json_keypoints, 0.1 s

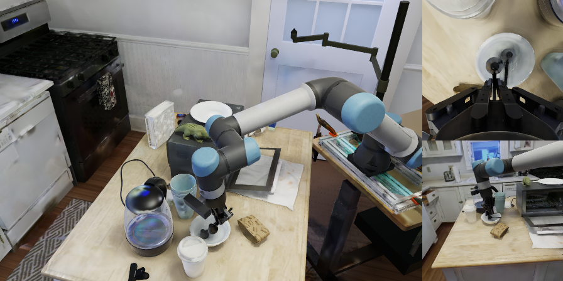R 774 116 93, -20 -7 -98, 36 -93 -1, 9. Camera 1084 805 951, -31 -75 -58, -92 38 0
{"arm": {"points": [797.7, 124.4, 210.4, 769.0, 129.5, 93.1, 779.6, 102.4, 93.0]}}

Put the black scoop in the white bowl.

{"arm": {"points": [798.9, 126.1, 197.1, 772.0, 127.0, 79.7, 779.4, 108.2, 79.6]}}
